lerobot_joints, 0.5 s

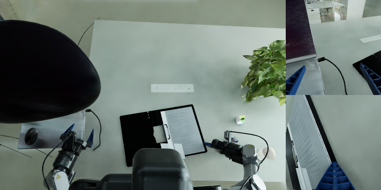R joints -15 -55 23 -44 52 -60 56, 338 -378 14, 42 60 -69, -23 -66 -71, 0. L joints 29 11 28 -132 -98 -45 -34, 342 320 255, 94 -23 -25, -24 -97 -2, 101. Camera -1 25 1364, 44 -1 -90, 2 -100 2
{"right_j1.pos": -14.8, "right_j2.pos": -55.4, "right_j3.pos": 22.5, "right_j4.pos": -43.8, "right_j5.pos": 51.7, "right_j6.pos": -60.3, "right_j7.pos": 55.6, "right_grip.pos": 0, "left_j1.pos": 29.2, "left_j2.pos": 10.6, "left_j3.pos": 28.2, "left_j4.pos": -131.7, "left_j5.pos": -97.8, "left_j6.pos": -45.2, "left_j7.pos": -34.5, "left_grip.pos": 100}

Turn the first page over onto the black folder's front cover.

{"right_j1.pos": -12.9, "right_j2.pos": -56.1, "right_j3.pos": 22.5, "right_j4.pos": -47.6, "right_j5.pos": 51.9, "right_j6.pos": -58.5, "right_j7.pos": 57.0, "right_grip.pos": 0, "left_j1.pos": 29.2, "left_j2.pos": 10.6, "left_j3.pos": 28.2, "left_j4.pos": -131.7, "left_j5.pos": -97.8, "left_j6.pos": -45.2, "left_j7.pos": -34.5, "left_grip.pos": 100}
